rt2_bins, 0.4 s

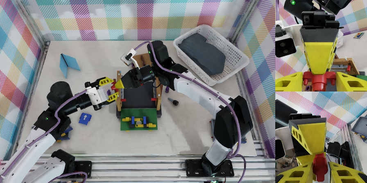R 237 69 327, -36 92 -12, 51 10 -85, 17. L 226 86 329, 48 -87 -10, -78 -37 -51, 39. Camera -159 -6 967, 50 1 -87, -1 -100 -1

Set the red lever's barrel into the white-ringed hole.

0 128 128 128 128 128 128 255 128 128 128 129 128 128 114
